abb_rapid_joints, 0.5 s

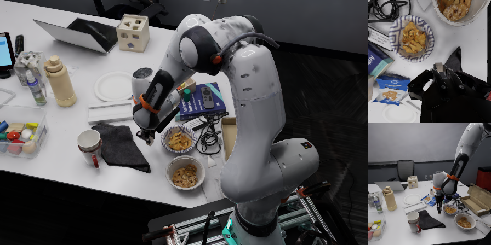R joints 6 35 15 -126 -21 158 -5, 484 209 81, -2 -1 -100, -67 75 1, 26. Camera -365 333 1159, 62 -20 -76, -29 -96 1
MoveAbsJ [6.1,34.6,14.8,-126.5,-21.5,158.2,-4.7], vmax, fine, tool0;
g_MoveTo 26.2;

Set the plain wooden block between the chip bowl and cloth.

MoveAbsJ [9.8,40.0,11.2,-123.3,-22.5,162.2,-2.4], vmax, fine, tool0;
g_MoveTo 0.3;
